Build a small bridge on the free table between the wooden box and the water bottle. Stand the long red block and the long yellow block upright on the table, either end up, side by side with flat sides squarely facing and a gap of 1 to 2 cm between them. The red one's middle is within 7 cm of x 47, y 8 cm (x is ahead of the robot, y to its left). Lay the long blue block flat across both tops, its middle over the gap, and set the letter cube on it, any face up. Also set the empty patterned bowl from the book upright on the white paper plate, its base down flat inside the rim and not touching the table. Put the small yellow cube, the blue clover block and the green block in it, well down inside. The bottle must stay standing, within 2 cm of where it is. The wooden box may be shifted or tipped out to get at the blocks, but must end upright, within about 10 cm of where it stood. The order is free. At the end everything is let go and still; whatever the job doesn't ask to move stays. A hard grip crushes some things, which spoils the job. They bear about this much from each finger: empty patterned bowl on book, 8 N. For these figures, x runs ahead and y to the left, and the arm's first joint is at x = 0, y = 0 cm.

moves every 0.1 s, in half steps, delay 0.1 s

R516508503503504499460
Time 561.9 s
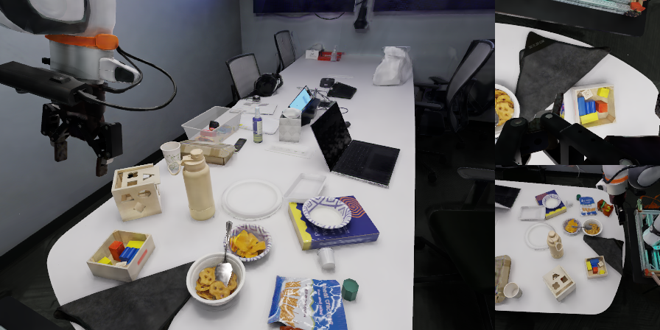C532 R420566356473594481407480531088e399468260

R532516508505510498460
R569534517510520498460
R602552523513530495460
R640572530519540493460
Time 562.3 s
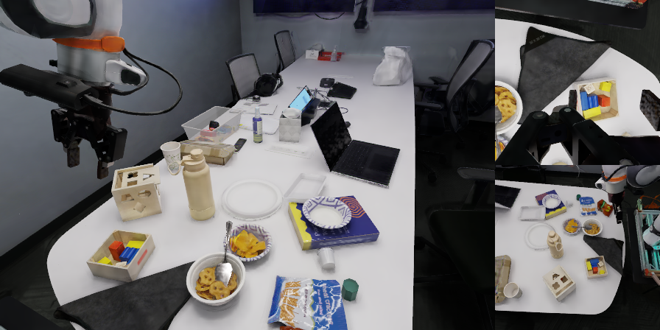C532 R426568358472595487409479537055e400468262

R663584534521544492470
R677592536522546490479
R682594536521548492489
R682596540523548493500
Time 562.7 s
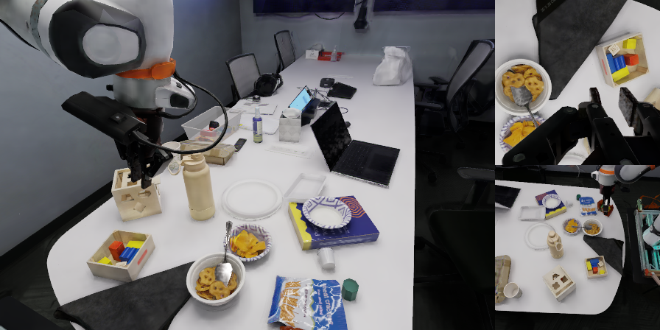C532 R451580364476597505420477555024e404466271

R680594544524548496500
R683594547524548496500
R690592551523548498500
R695594551524548500500
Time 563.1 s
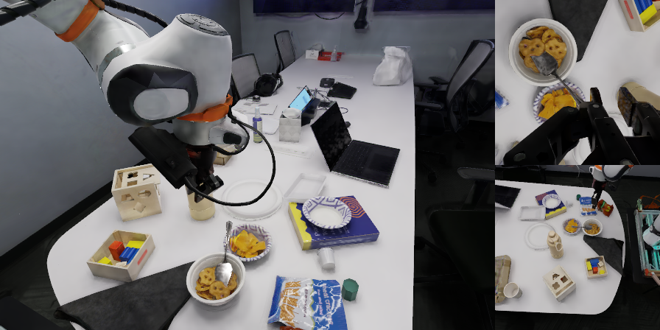C532 R472591368480595522434470569024e413465284

R699596550523546502500
R704598550523544502500
R708600550524544505500
R707602552525542507500
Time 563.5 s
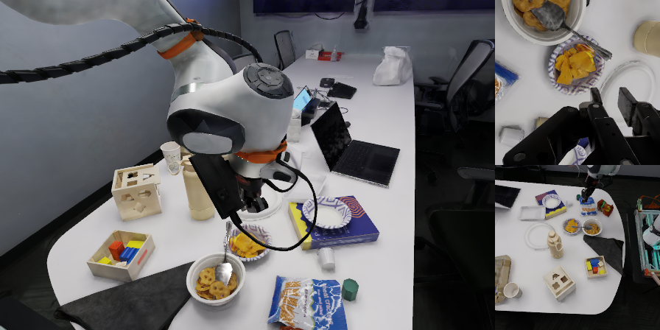C532 R501605375487590542458456580024e429472307

R704602555528542511500
R700600558532540512500
R697598560535540514500
R684590559534536513500
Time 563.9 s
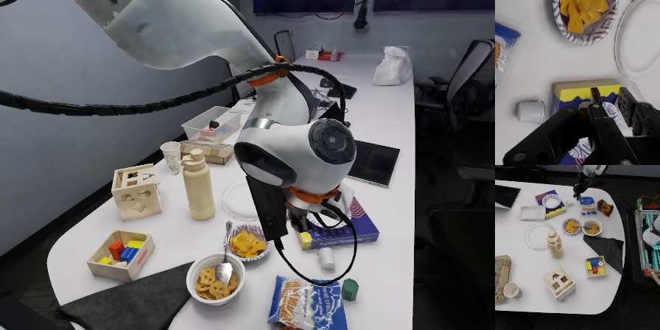C532 R528619381493582556481444580024e447487321

R673582556532534512500
R646568550529528509500
R626554547524524509500
R596536540521518507500
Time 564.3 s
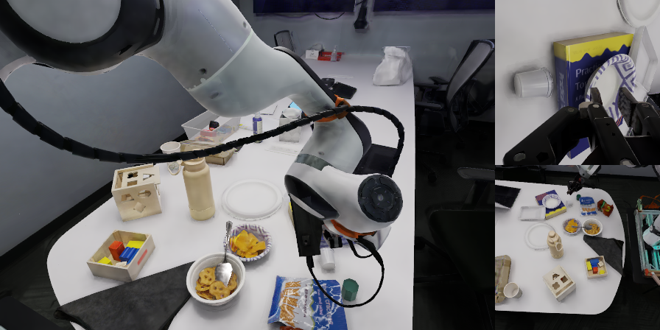C532 R549631385499574567496433574024e462503326

R576522535516516508500
R551506528513510506500
R534496522509506504500
R521492516508504502500
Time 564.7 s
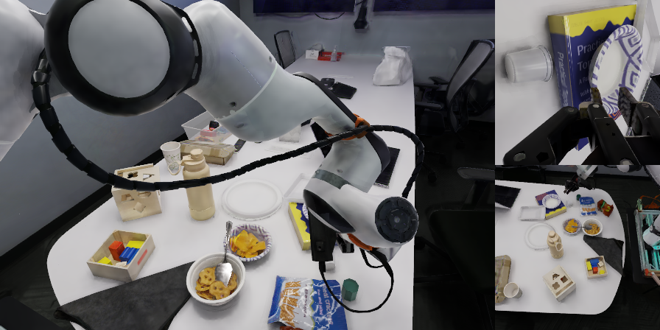C532 R557635388501572570501430572024e467511326

R516490512508504502500
R513490510505504503500
R512490508505504503500
R510492507505502503500
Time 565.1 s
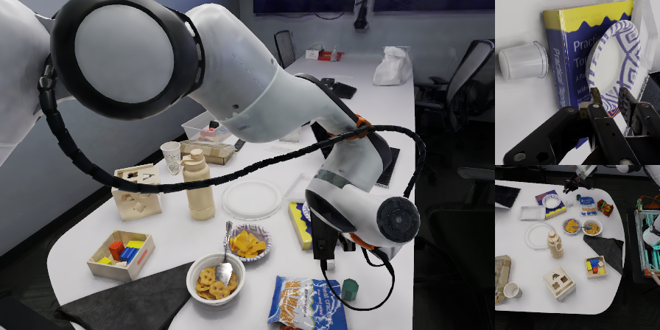C532 R558634389502571571502429571024e468512326

R507496503
hold
hold
hold
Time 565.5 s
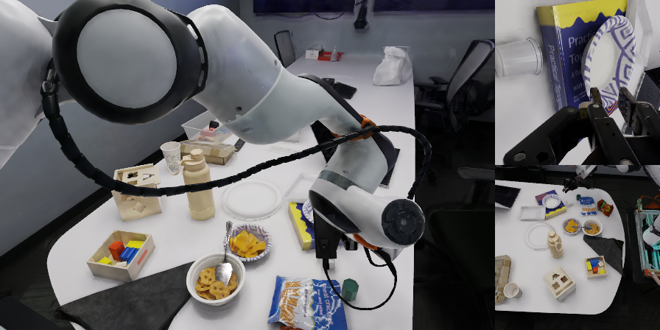C532 R559633389502569572503428569024e468512326

hold
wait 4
R496510505504500500500
R495522511509500500500
R493544519519500498500
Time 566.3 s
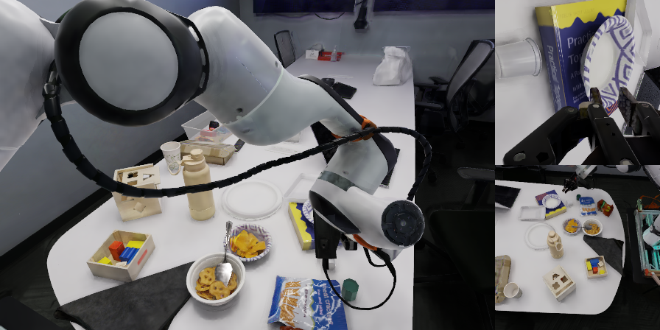C532 R558634390502568573504427568024e469514325

R495562524526498497500
R499568526527498495500
R504568529522496495500
R507550528516496494500
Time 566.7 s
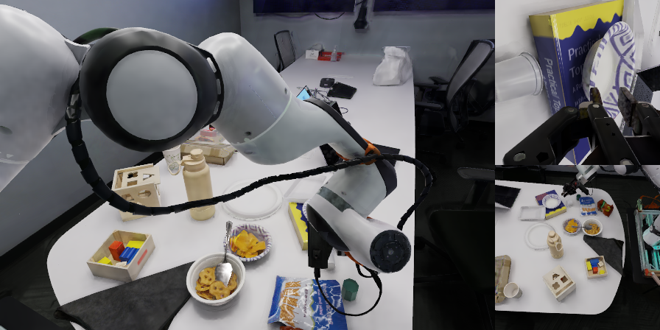C532 R556643394502559581505419559024e472520325

R511534529510496493500
R510516522505498494500
R509504515503498493500
R506500505501498494500
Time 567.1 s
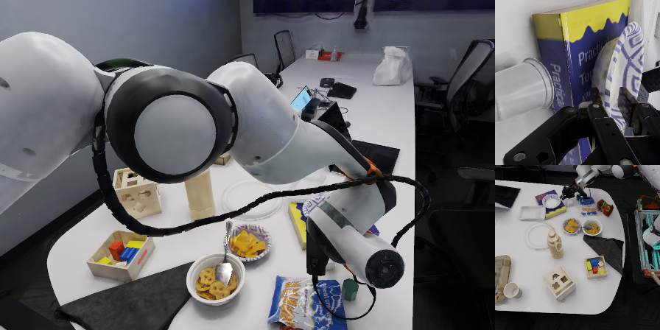C532 R557647398501556583505417556024e474526325

R506500501501498494500
R503502499501498494500
R502504496500498496500
R502504496
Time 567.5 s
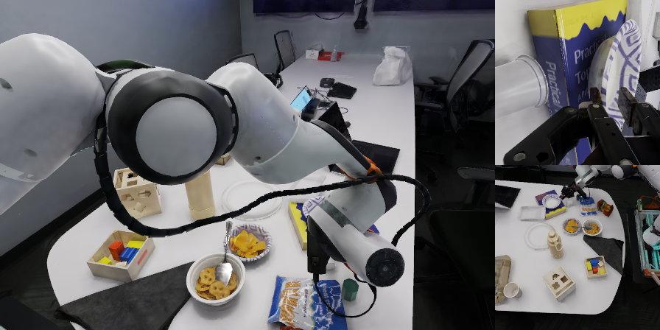C532 R557647398502556583504417556024e475526325

R501504498
hold
hold
hold
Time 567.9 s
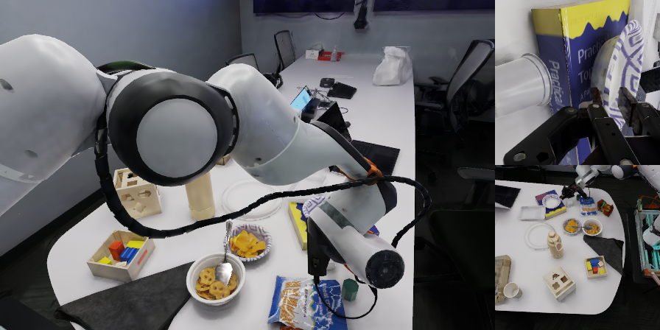C532 R557647398502556583503417556024e475527325

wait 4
R502508510
R502514521
R501522531
R503530537
R504534530496502498489
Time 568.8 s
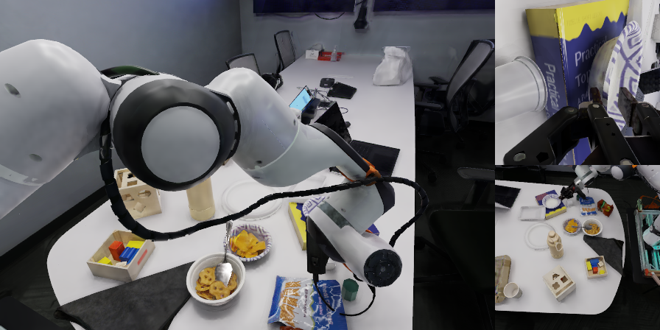C532 R557648401501555584502416554024e475529325

R505536522496502498489
R505528513496502500492
R504518506
R505510504
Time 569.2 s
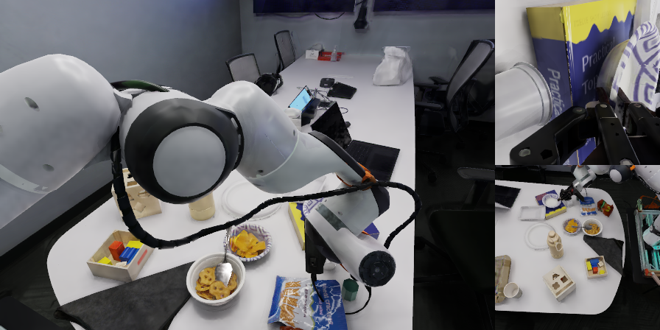C532 R557652403502554584502416554013e475533326

R503506503
R501504503
R501504503
R499498502
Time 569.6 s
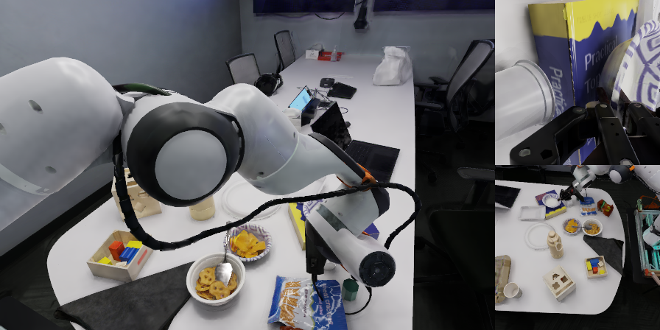C532 R558653404502555584502416555013e475534326

R498492504
R497486501
R498480499
R497468497
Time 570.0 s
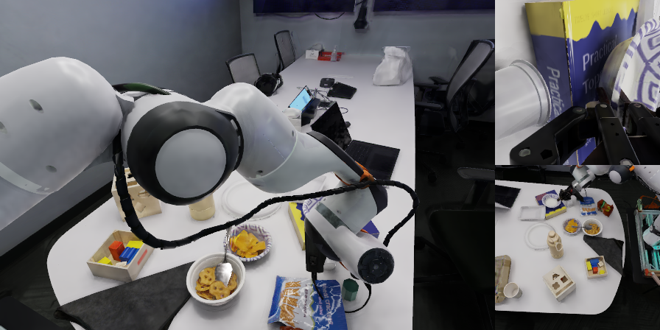C532 R558652405502555583502417555013e475533326

R498456495
R496450494
R491448491
R485462491
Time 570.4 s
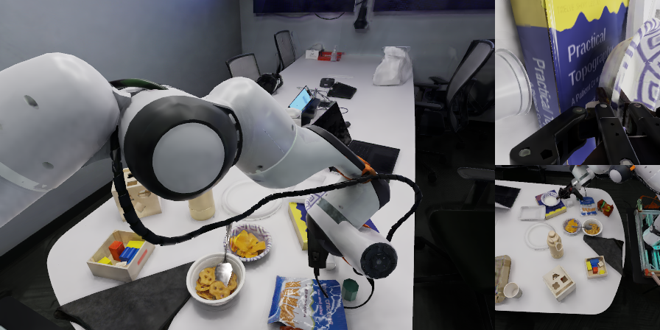C532 R560647406504554584501416554013e475532326

R480474486496498505500
R476484485496498505500
R476490485496498505500
R476492485496498505500
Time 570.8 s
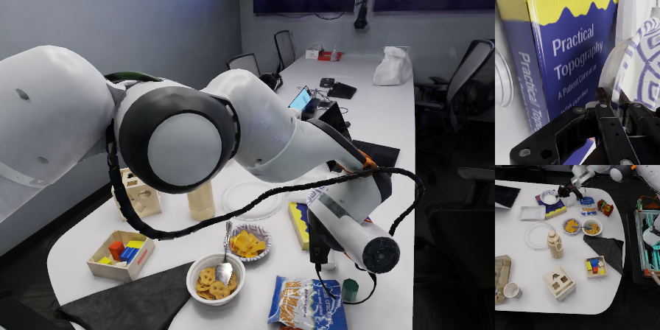C532 R561646406504554584501416554013e474530326

R478490485496498505500
R479490488496498505500
R483492490
R485496493
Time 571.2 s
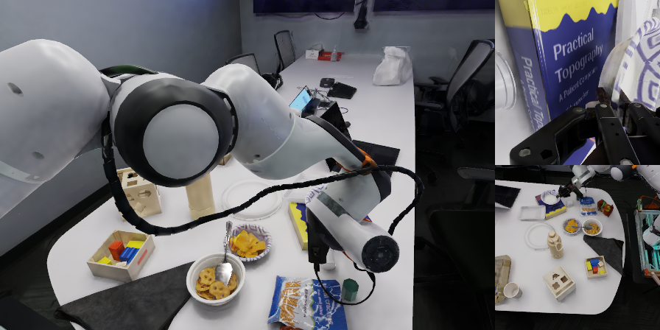C532 R559644405503555583502417555013e474528326

R491500496
R496504498
R500504500
R504504502
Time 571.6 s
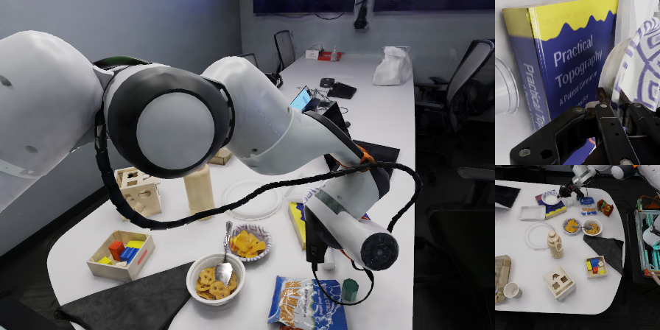C532 R557644404502556583503417556013e473526327

R503502503
R503502503
R503502503
R503502503
R503502503
R503502503
R503502503
R495490511
R486478520
R462464540499494497500
R440452558496490498500
R413464574490480498500
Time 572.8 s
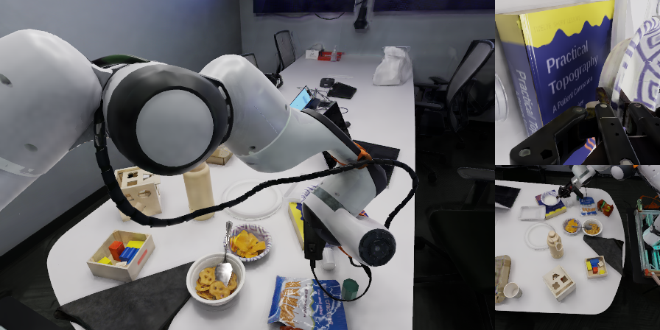C532 R555642407501556583501417556013e472525328

R393482578486470498500
R386502579482466496500
R386516579482462496500
R391520578485462495500
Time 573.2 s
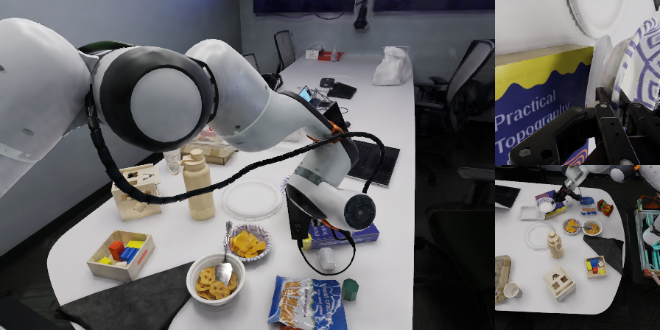C532 R537640422485561578489421560013e466522334

R399520581486460496500
R405522586490460498500
R408526590492458498500
R411532591496458500500
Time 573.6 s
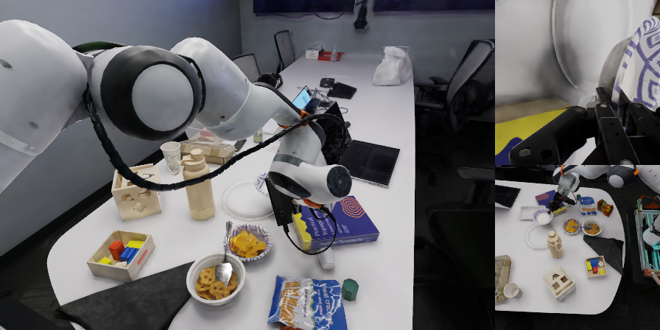C532 R520642435469566568475425561013e461525341

R414536590496458500500
R436556576497466501500
R456574561500476500500
R482586538502486501500
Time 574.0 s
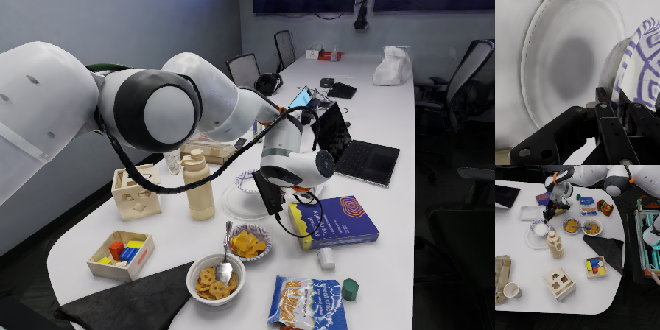C532 R506648446456568558463427558013e459534346

R501592522502494501500
R511576514
R516556514
R518528513506500501500
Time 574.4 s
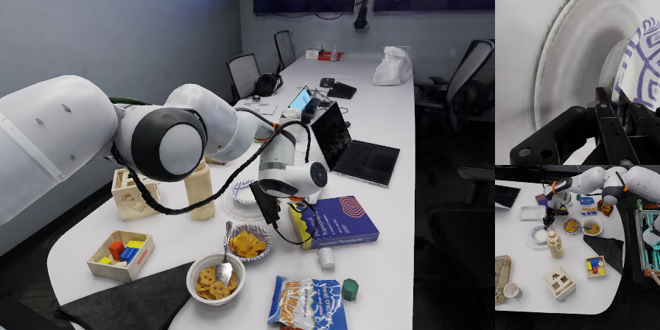C532 R504661447454569556462428558013e459546347

R518508513506500501500
R516496512506500501500
R513492510
R511492510
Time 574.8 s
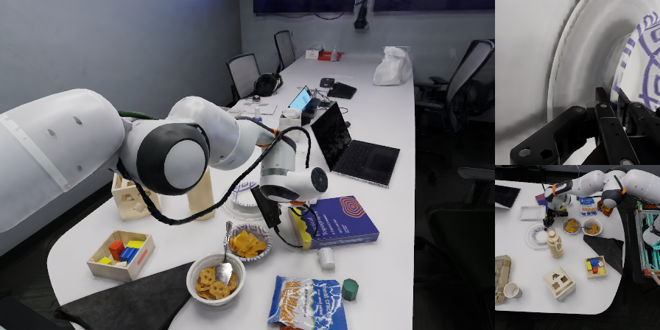C532 R505663447455569556461428557013e459550347

R507494508
R506498505504502502511
R505500503502502501511
R502502501502502501509
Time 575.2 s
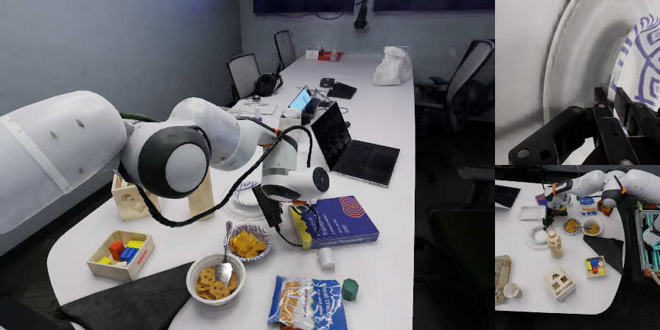C532 R506662448455568558462427556024e460551346

hold
hold
hold
hold
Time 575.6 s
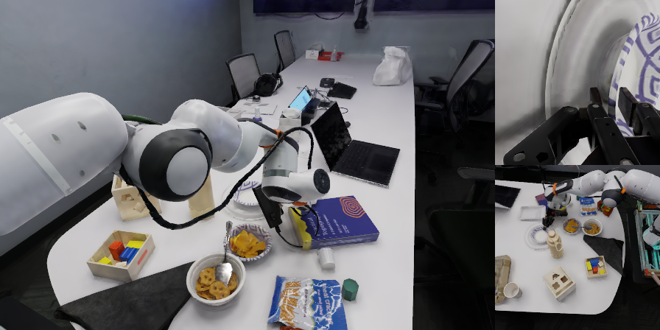C532 R506662448454567558462426556024e460551346

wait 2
R509488491
R516476481
R527452466
R535430452
R531398444
